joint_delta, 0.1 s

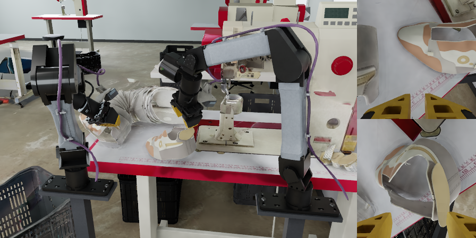R joints 65 98 82 -53 18 109, 209 22 158, 41 17 -89, -65 -64 -42, 44. L joints 20 63 35 -45 47 35, 229 263 123, 44 -63 -64, -49 -77 41, 8. Camera -759 -108 565, 91 14 -38, 15 -99 -1

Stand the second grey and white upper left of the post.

R486545578359450463499 L592509445563619633507
